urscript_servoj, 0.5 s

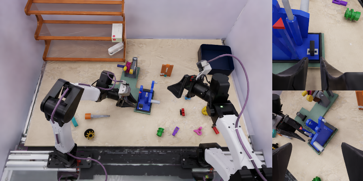R joints 3 52 38 -7 -36 18, 282 -178 222, 71 63 -31, 45 -74 -50, 89. L joints -25 110 50 12 69 46, 271 9 57, -19 -95 -26, -98 19 2, 23. Camera -154 12 966, 48 -1 -88, 0 -100 1
servoj([0.0581, 0.9097, 0.6574, -0.1302, -0.6325, 0.3134]) # right
rq_move(1) # right
servoj([-0.4413, 1.9173, 0.8678, 0.2138, 1.2117, 0.7942]) # left
rq_move(190) # left

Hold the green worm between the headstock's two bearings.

rq_move(0) # right
servoj([-0.4063, 1.8856, 0.8867, 0.1147, 1.2510, 0.8564]) # left
rq_move(189) # left
